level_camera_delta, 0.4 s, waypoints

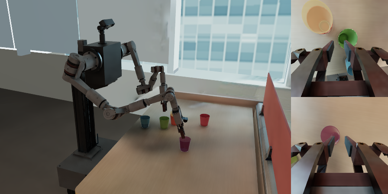R 236 773 1428, 29 95 10, -11 14 -98, 27. L 151 772 1835, 8 98 -17, -37 -13 -92, 27. Base. Head 0 56. Camera 911, 0 34 94, 100 0 0

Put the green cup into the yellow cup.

R500500500500500500501 L507549490499499501501 B500500500 E500499
